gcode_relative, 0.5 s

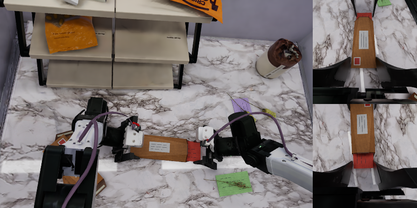R 294 -56 23, 8 77 -63, 99 -12 -2, 67. L 315 138 18, -9 -91 -40, -99 10 0, 80. Camera 144 210 858, 35 -15 -92, -3 -99 15

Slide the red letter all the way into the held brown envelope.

T1 G91 G1 X-0.5 Y-0.6 Z-0.4 A0.0 B-0.1 C0.1 S80.2
T2 G91 G1 X0.0 Y0.0 Z0.0 A0.0 B0.0 C0.0 S66.7
